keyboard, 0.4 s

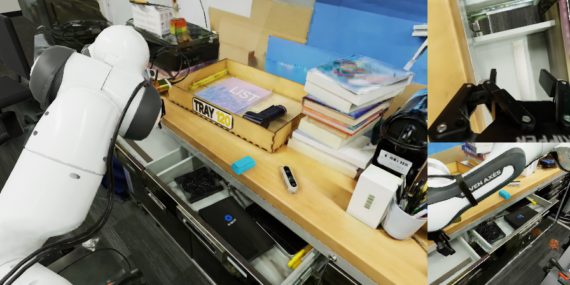R -225 595 873, 19 96 -22, -87 6 -49, 62. Camera 573, 0 60 80, 100 0 0

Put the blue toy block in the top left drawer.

> d73 r49 s72 i10 e26 l1
